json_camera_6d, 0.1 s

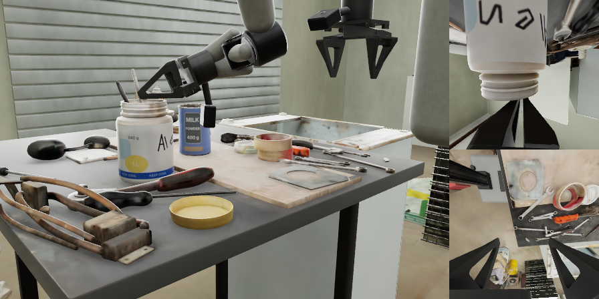R 244 -148 743, 0 98 21, -57 -17 80, 89. L -145 -103 708, -89 43 -14, 24 19 -95, 5. Camera 221, 0 -98 -22
{"right": {"position": [0.244, -0.148, 0.743], "rotation": [-0.819, 0.123, -0.560, -0.573, -0.171, 0.801], "gripper": 0.089}, "left": {"position": [-0.145, -0.103, 0.708], "rotation": [0.382, 0.883, 0.273, 0.240, 0.190, -0.952], "gripper": 0.005}}

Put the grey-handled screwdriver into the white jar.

{"right": {"position": [0.244, -0.147, 0.741], "rotation": [-0.819, 0.123, -0.560, -0.573, -0.171, 0.801], "gripper": 0.088}, "left": {"position": [-0.144, -0.102, 0.708], "rotation": [0.387, 0.880, 0.275, 0.241, 0.191, -0.952], "gripper": 0.022}}
